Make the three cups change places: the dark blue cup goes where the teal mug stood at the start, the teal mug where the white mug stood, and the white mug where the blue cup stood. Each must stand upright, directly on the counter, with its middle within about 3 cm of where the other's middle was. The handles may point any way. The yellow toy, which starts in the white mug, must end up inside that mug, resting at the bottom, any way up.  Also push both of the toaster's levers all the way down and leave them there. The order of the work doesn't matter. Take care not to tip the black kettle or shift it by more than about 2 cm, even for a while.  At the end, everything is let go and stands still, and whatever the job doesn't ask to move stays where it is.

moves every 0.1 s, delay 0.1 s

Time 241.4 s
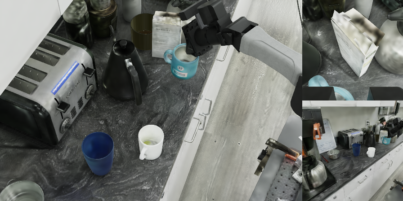C553 R532742480449566555574500568011

R499503501
hold
R499498500
R499498500
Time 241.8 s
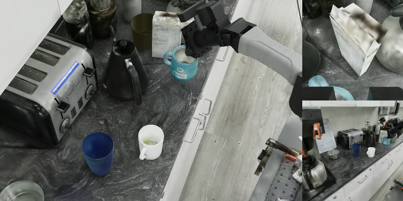C553 R531744480450567555574500568011

R499498500
hold
hold
hold
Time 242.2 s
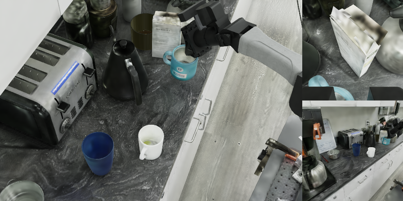C553 R531744481449566555574500568011

R494499485500502500490
R487499470500504500490
R481498450500507500490
R474490434501508502490
R471478431503510504490
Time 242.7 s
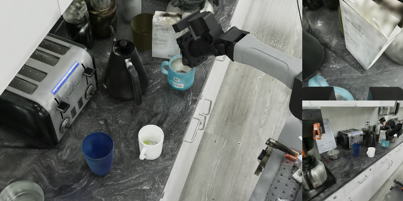C553 R528750472454570554575498566011

R472471436504513506490
R483476454504515506490
R494489467503515504490
R506504485502514502490
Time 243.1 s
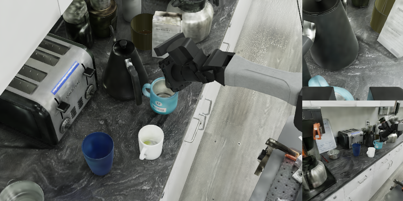C553 R515747448453568557577499564011

R509513495502511501490
R507513499502508502490
R504509501503505503490
R501498503503504505490
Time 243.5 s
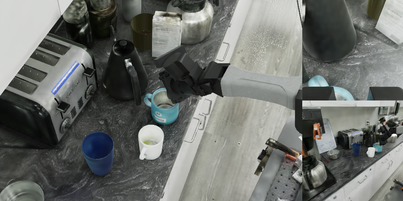C553 R517755445460569560581497558011

R502494502503503503490
R504495500502503501490
R505496499
R506496499
